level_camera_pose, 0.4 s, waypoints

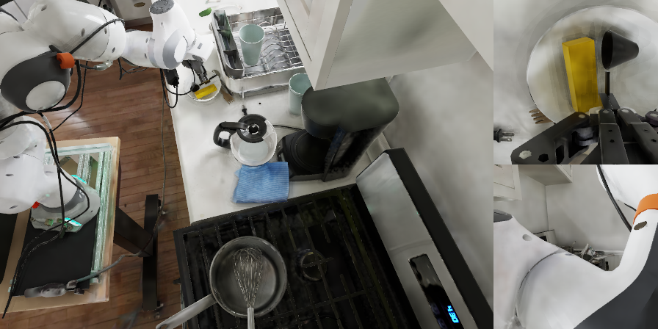R -152 903 788, 22 97 11, -36 -2 93, 3. Camera 958, 0 90 44, 100 0 0
R462726447522597511464498593003

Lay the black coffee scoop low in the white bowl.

R462726448525596511464498593015
